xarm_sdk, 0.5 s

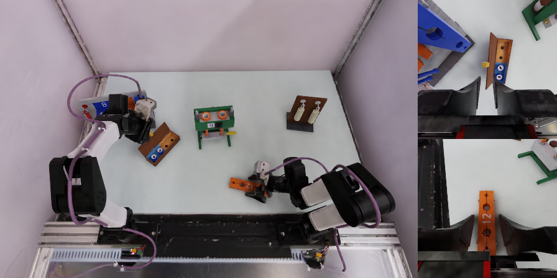R 174 -120 19, 23 89 -40, 97 -24 2, 62. L 343 278 106, 50 -29 -82, -51 -86 -1, 28. Camera -179 16 960, 51 2 -86, 1 -100 -1
right.set_servo_cartesian([174.1, -119.6, 19.0, 177.5, -66.6, 78.4])
right.set_gripper_position(634)
left.set_servo_cartesian([342.6, 278.1, 106.1, -179.3, -35.0, -31.3])
left.set_gripper_position(289)

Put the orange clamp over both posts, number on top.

right.set_servo_cartesian([172.0, -121.3, 14.3, 179.6, -65.2, 76.5])
right.set_gripper_position(635)
left.set_servo_cartesian([338.6, 278.3, 104.8, -180.0, -34.2, -30.6])
left.set_gripper_position(285)
